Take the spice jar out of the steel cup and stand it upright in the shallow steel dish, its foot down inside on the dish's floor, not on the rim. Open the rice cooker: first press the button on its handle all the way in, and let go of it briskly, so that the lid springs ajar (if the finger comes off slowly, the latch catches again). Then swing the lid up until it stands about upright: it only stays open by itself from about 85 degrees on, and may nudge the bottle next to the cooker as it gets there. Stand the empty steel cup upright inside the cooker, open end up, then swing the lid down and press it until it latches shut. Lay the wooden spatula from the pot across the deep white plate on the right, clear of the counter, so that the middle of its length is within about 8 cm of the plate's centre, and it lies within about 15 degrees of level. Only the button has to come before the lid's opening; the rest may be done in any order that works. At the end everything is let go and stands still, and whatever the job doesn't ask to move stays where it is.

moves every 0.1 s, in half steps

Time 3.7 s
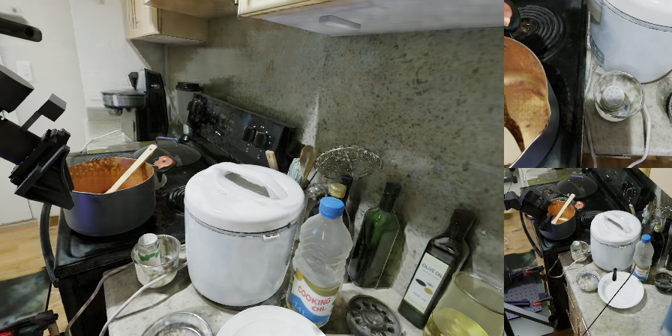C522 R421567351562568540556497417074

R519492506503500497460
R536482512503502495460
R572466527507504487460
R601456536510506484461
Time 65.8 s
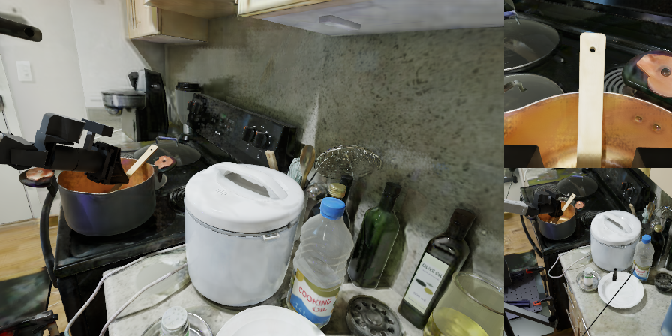C522 R418584407545539581587500451020

R500500500500500500490
R500500500500500500495
R500500500500500500495
R504478507500500500495
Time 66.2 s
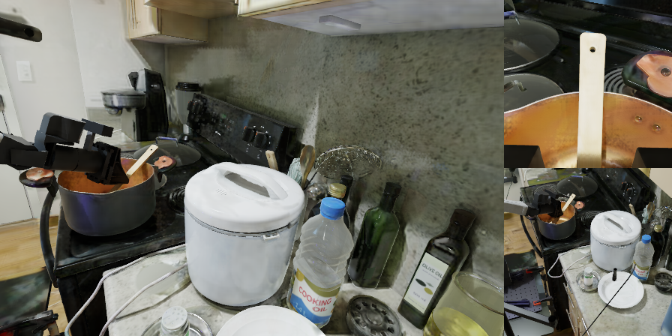C522 R418584407545538581587500451020

R509454516500500500505
R516422528
R519410535
R518416539492500506500
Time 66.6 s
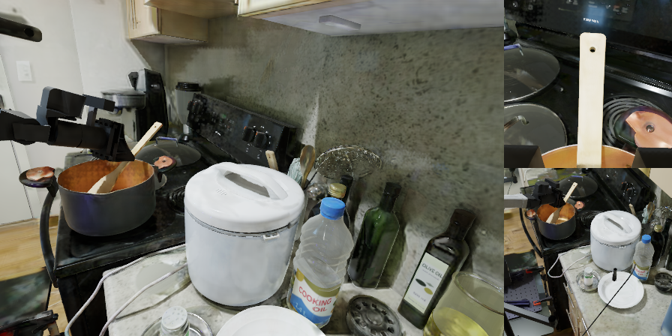C522 R422564413547530583587499451020

R516436539485500511500
R517450541478500515500
R519456541473502518500
R538466513473508518500
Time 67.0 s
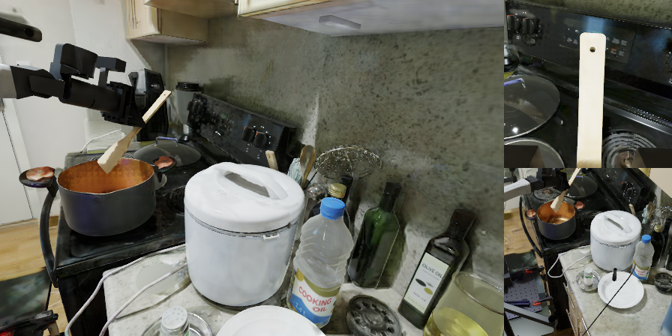C522 R428543422547529583587498451020

R555476484473516520500
R571518432473524520500
R591548400475532521500
R600574377476536523500
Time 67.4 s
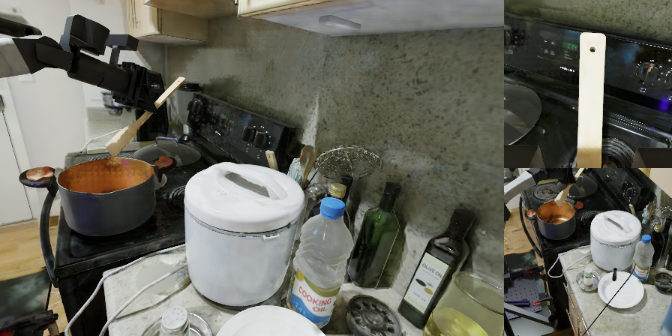C522 R439534415555534576581498442020

R598566377481536520500
R591550383488534516500
R583540388491534514500
R578532385493534513500
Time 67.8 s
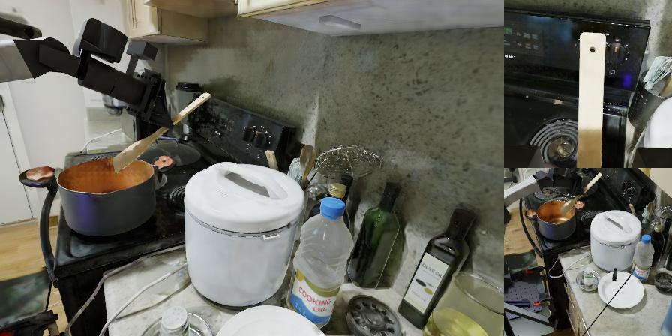C522 R456539396567540562568499427020

R575526380495534511500
R570524375496534509500
R565524369496534509500
R554528365497534512500
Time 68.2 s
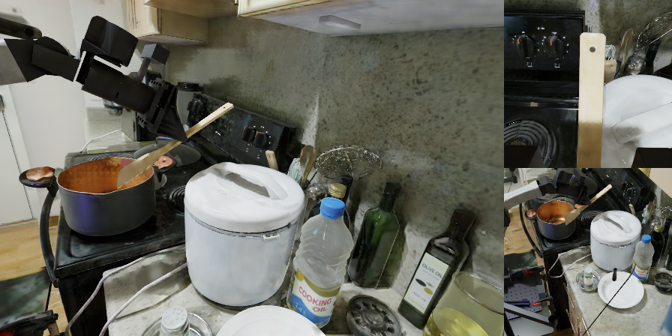C522 R470540376577542548554499416020

R544530362497534512500
R536530361498534510500
R532526362498534510500
R533524364500534508500
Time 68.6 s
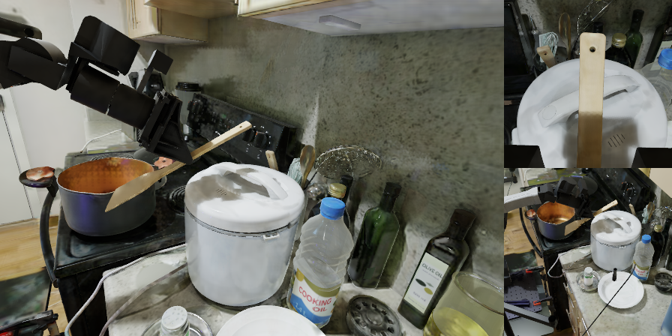C522 R478543354583545533537499407020

R538522363501534506500
R541532366501528506500
R547538369501522506500
R560550382501508506500
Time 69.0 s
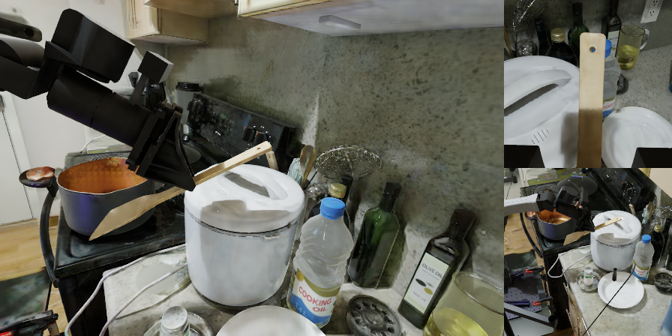C522 R484545330587546518520499402020

R573566396501496504500
R589586416501480504500
R597598428501468504500
R597600442502462500500
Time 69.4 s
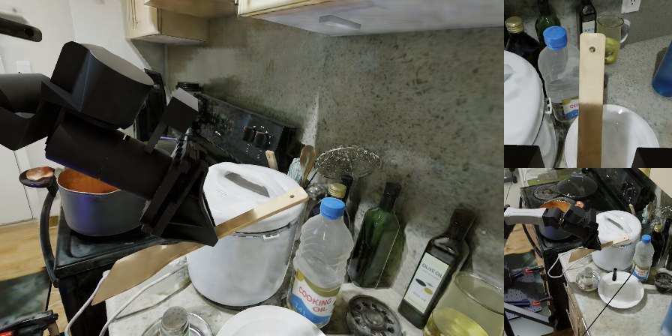C522 R497556312585549520523500403020

R598596451501458496500
R589604469501460496500
R586610483501462494500
R574626499503468497500
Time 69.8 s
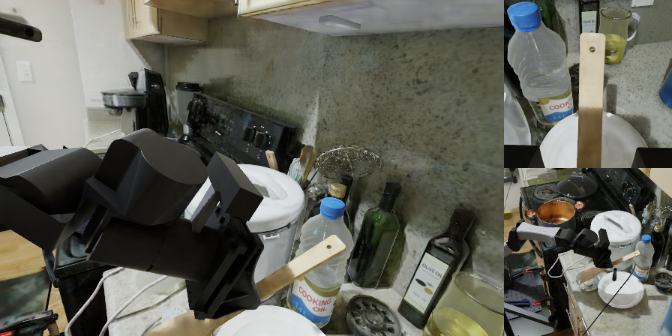C522 R512571304582547532536500407020

R570638508503474497500
R559624512502480499500
R552602508503486497500
R534558506501490494500
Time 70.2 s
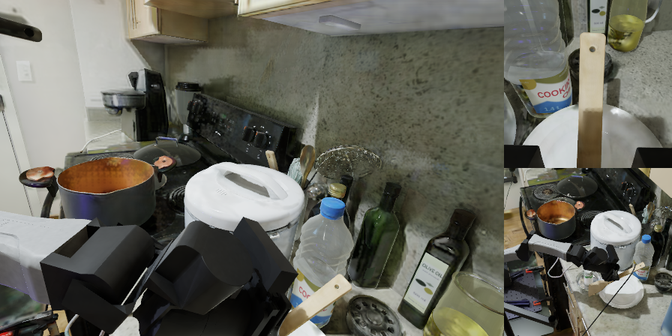C522 R520590305579549538543501410020

R518524504502492492500
R512502503502494492500
R508504502501494494500
R504510501
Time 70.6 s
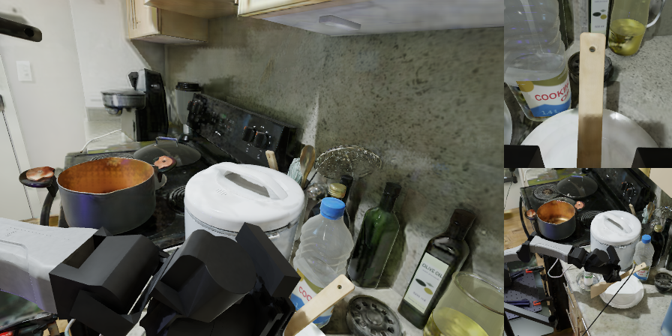C522 R522590305579546540545500411020

R502512500
R502514500
R502514499
R500516498
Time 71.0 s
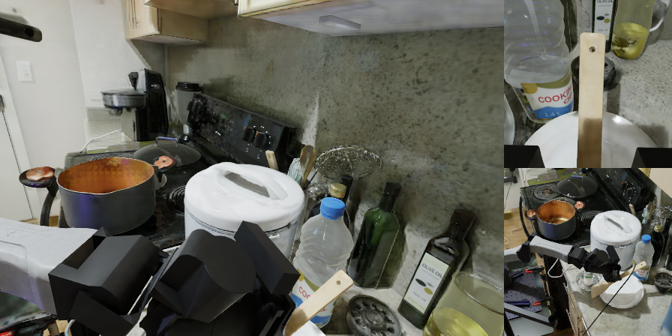C522 R522590306579545541547499411020

R500516498
R500516498
R498518500
R498512500
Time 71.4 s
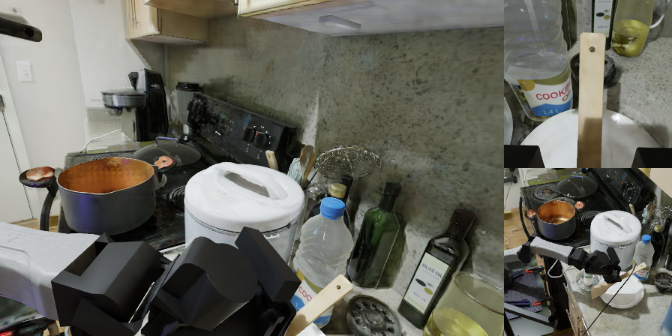C522 R522592305579545542547500412020

hold
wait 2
R498520500499502504500
R500542498498502508500
R501568496496502509500
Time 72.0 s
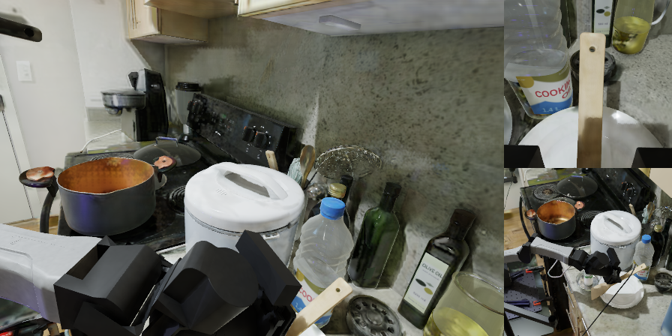C522 R522594305578546542547501412020

R501586496495502513500
R501588494493502513500
R503580495493502511500
R503564497494502509500
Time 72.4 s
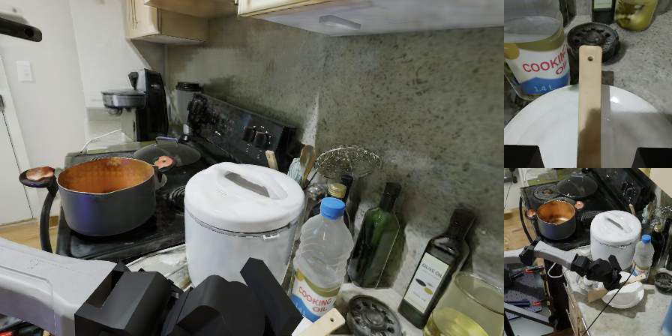C522 R522606305575552541547502412020

R502548499495502505500
R504526501
R504512501
R502512500
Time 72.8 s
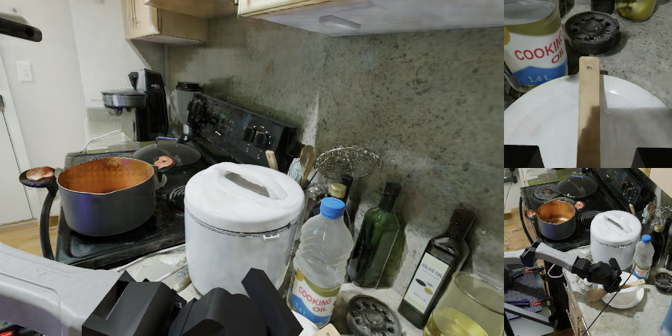C522 R522609304575553540547502412020

R502512500
R501512502
R501510502
R500510500
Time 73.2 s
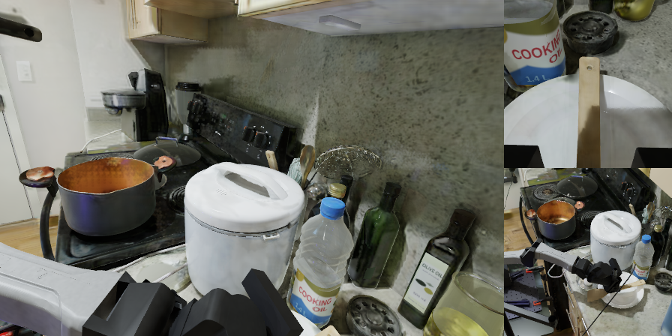C522 R522610304575553540546501411020

R500510500
R500508500
R498506501
R498504501
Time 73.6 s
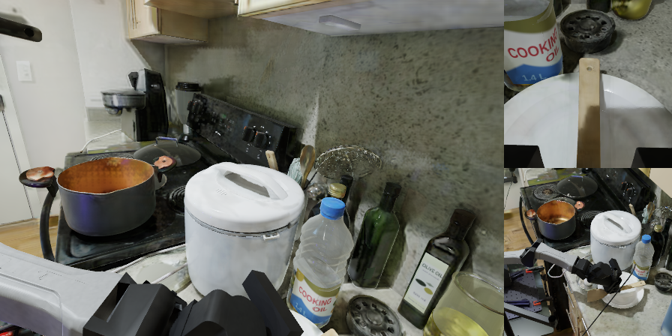C522 R522610303575553539545500411020

R498504501
hold
hold
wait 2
R498502501500500502524
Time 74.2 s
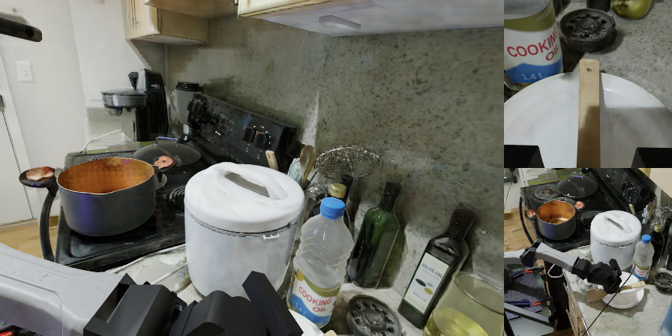C522 R522610303575553539545500411023

R498502501500500502524
R498502501500500502517
hold
hold
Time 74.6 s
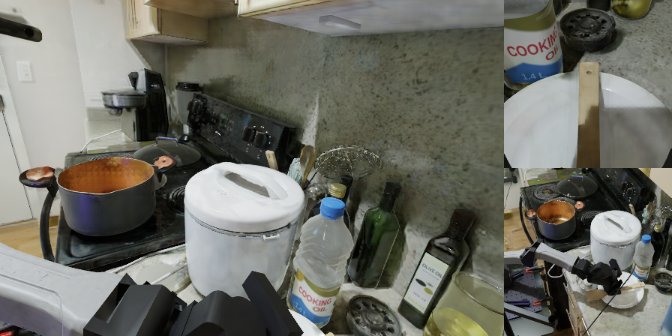C522 R522611303575553539545500411044

hold
hold
R502476500499500496500
R504454501500500492500
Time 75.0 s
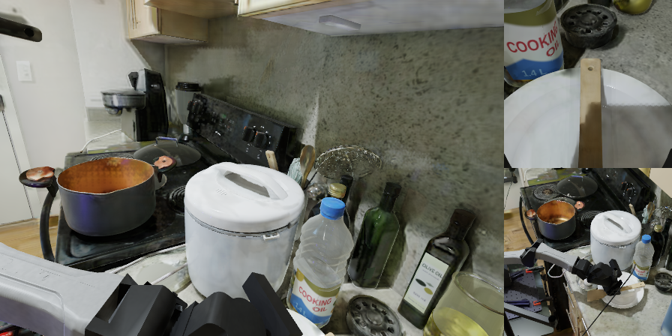C522 R522612304575554538545501411044

R504414499499500485500
R504376499497500479500
R489340502500500475500
R474308504502502472500
R451300507506504473500
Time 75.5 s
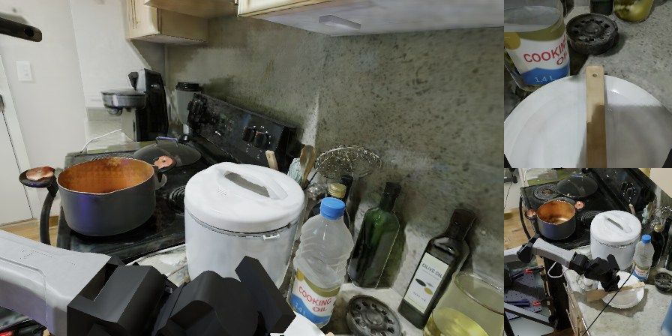C522 R517602304575554538545500411044

R440304509509506471500
R447336508510506476500
R455370506511506480500
R479412503508504483500
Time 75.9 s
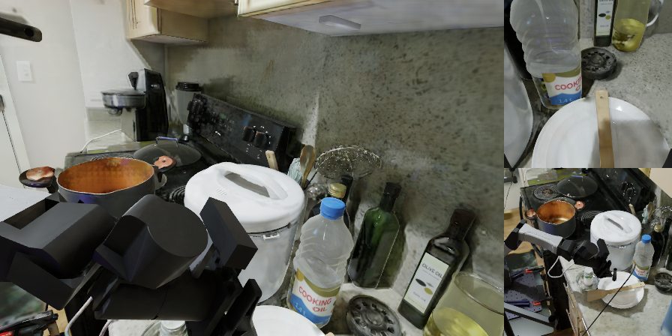C522 R509582305580547538543500410044

R487446501507502489500
R496458499506500491500
R498458500504500491500
R498458501505500489500
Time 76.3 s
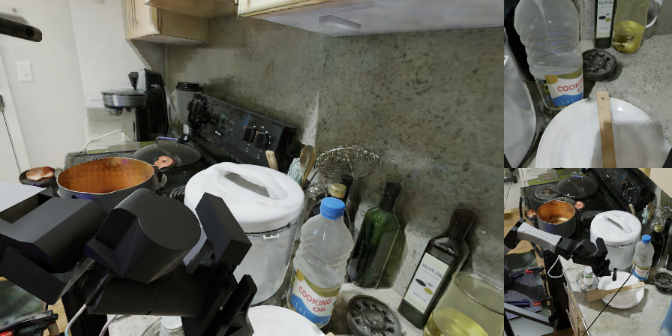C522 R508582306580547538542501409044

R498458501505500489500
R498458501504500491500
R500456502502498490500
R501458502500498490500
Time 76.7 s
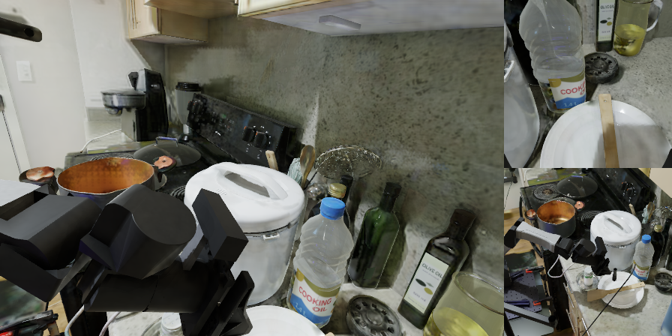C522 R508579306581545539543502410044

R502470500500500492500
R502486499
hold
R500514498
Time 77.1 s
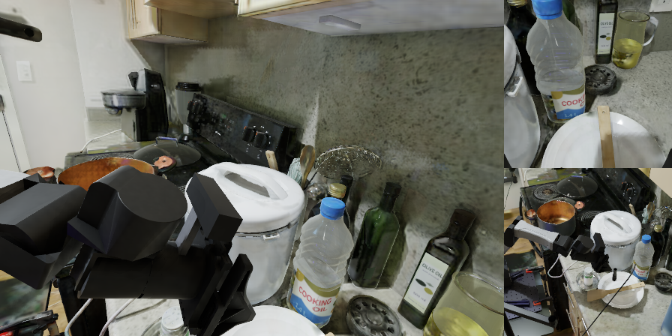C522 R508575307582541539543500410044

R500516498
R500516498
R500516498
R500514498
R500514498
R500514498
R500514498
R500514498
R500512498
R500512498
R500512500
R500512498
R500510500
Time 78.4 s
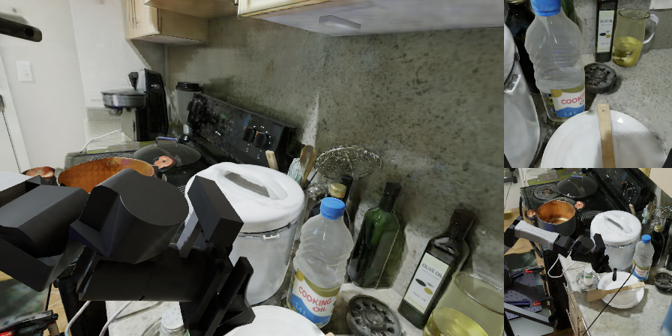C522 R508576306582542539543500410044

R500506500
hold
hold
hold
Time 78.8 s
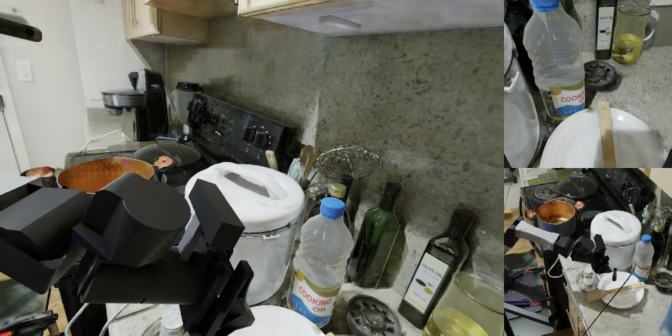C522 R508577306582542539543501410044

done
